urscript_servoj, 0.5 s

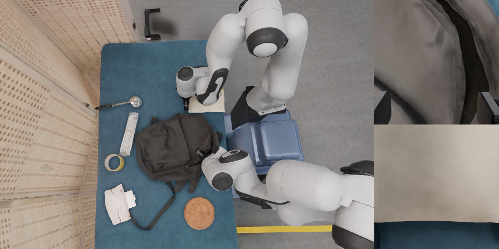R joints -13 18 8 -151 -12 169 144, 414 -271 7, 0 0 -100, 4 100 0, 85. L joints -49 -12 22 -165 -51 163 110, 340 62 126, 8 -39 -92, -71 62 -33, 62. Camera 430 183 1195, -1 -25 -97, -100 6 0
servoj([-0.2350, 0.3111, 0.1421, -2.6419, -0.2170, 2.9439, 2.5062]) # right
rq_move(0) # right
servoj([-0.8557, -0.2014, 0.3828, -2.8733, -0.8873, 2.8369, 1.9114]) # left
rq_move(70) # left

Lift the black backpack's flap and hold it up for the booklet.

servoj([-0.2503, 0.2602, 0.1400, -2.7457, -0.2384, 2.9968, 2.4765]) # right
rq_move(69) # left
